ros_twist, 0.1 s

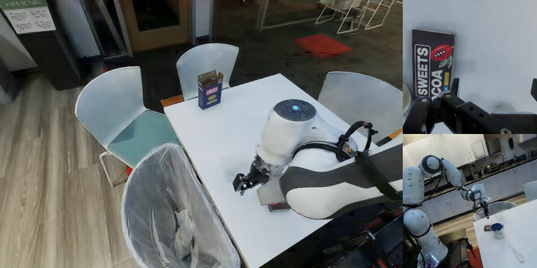R 455 288 81, -2 -1 -100, 25 97 -1, 88. Camera 294 569 662, 58 -30 -76, -44 -90 2

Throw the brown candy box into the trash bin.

twist: {linear: {x: -0.031, y: -0.127, z: 0.006}, angular: {x: -0.01, y: 0.00, z: -0.13}}
gripper: {position: 0.088}
